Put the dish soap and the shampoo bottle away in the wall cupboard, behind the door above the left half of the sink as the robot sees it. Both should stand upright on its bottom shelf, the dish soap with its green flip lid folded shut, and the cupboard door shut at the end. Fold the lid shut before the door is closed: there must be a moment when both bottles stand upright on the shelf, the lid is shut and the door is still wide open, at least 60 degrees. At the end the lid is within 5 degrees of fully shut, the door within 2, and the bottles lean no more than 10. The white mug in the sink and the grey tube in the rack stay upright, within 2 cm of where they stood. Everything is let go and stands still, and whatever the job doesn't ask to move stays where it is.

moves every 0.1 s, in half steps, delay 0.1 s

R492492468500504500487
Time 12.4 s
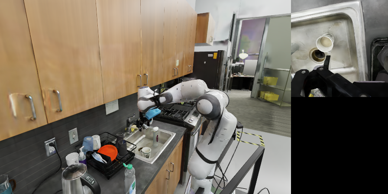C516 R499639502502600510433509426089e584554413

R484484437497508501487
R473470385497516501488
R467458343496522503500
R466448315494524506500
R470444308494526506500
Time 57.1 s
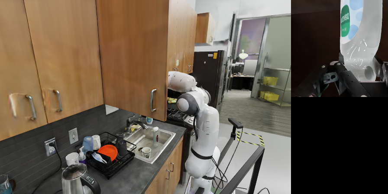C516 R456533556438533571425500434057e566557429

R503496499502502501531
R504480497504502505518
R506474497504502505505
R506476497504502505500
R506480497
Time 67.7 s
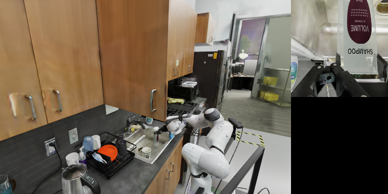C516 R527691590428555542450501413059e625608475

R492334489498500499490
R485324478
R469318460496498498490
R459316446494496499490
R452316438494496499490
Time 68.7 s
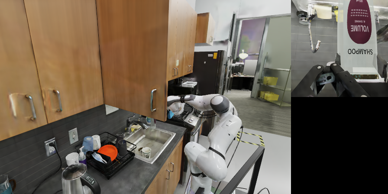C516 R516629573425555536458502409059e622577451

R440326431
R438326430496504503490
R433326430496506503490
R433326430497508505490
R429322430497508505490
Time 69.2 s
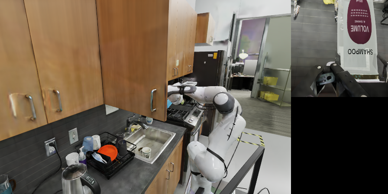C516 R506600558426557536458502409059e617567437

R429320430497508505490
R427318429499510506490
R425318428499510506490
R423320424500512504490
R421322423500512504490
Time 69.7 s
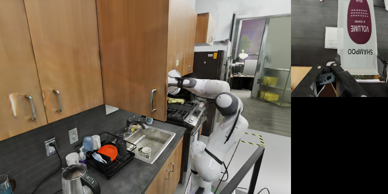C516 R493573540427557537456501410059e611561426

R420322420500512504490
R419322419502512505490
R417322418502514505490
R415322417502514505490
R418332424501514507490
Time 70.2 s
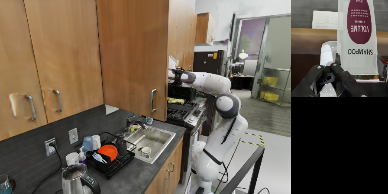C516 R479548521429558540452501413059e604558420

R423340433501512507490
R437364452502512508490
R449384468502510508490
R466412486502508508490
R479430497502506508490
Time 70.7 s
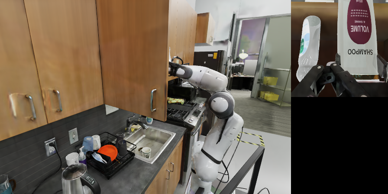C516 R469532510431558543448501415059e596555418

R487442502502504508490
R490446501502504508490
R489448499502504508490
R489446496501502510490
R489450496502502508490
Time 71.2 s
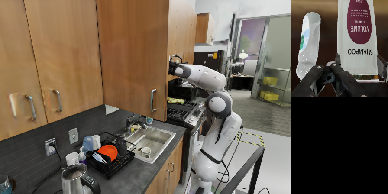C516 R469529511431558544446501416059e594555419

R491460495501500507490
R495474497
R497486496
R497496496
R498502495
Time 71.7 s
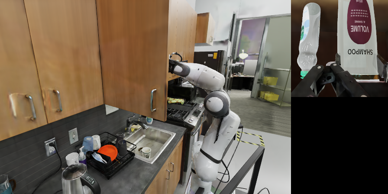C516 R468524511431556546445501416059e592555419

R497504496
R499504497
hold
hold
hold
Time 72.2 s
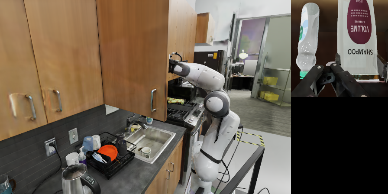C516 R467524511430556545446500416059e592555419

hold
hold
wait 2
R480504512
R456506526
R427508547
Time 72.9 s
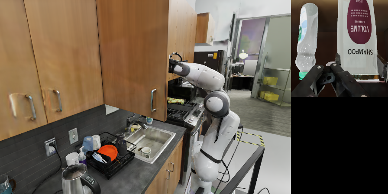C516 R466525511429556543447498415059e589555420

R403506566
R387500578507504499490
R383496582507504499490
R390496577508504498490
R402494572510504499490
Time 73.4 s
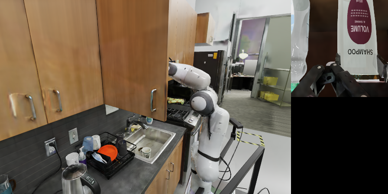C516 R449529521429557541448497415059e575555425

R436502552508504498490
R465510535508504498490
R490512522505504498490
R504508518
R508508515
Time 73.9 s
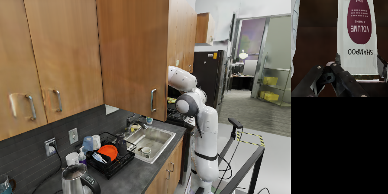C516 R440531525430556544447499415059e562557428

R508508514
R508508514
R508508514
R508508514
R508508514
R508508511
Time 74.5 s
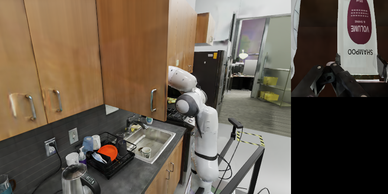C516 R440531526429555544447499416059e562557428

R508508507
R507508504
R508508502
R508508502
R506508501
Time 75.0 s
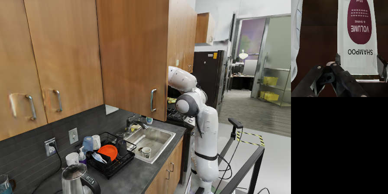C516 R441531527429555545446500416059e563557428

R504508500
R503508499
R501508498
R501508498
R499508497
R501508498
R501508498
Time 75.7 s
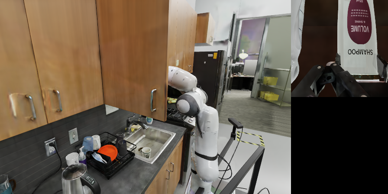C516 R441531527430555545446501416059e563557428

R500508500
R500508500
R500508500
R500508500498500499530
R500508500498500499530
R500508500498500499530
R498500499500500500522
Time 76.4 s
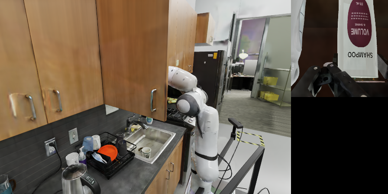C516 R441535528431557545446501416079e563557428

R497482496501500503509
R499472497
R497474496
R495480497
R492488498
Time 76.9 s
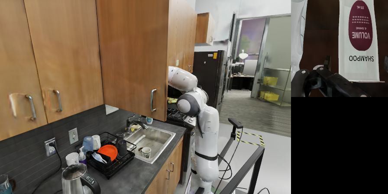C516 R442533527431556545446501416089e564557427

R492496498
R493500501
R492502502
R519500485
R547498468
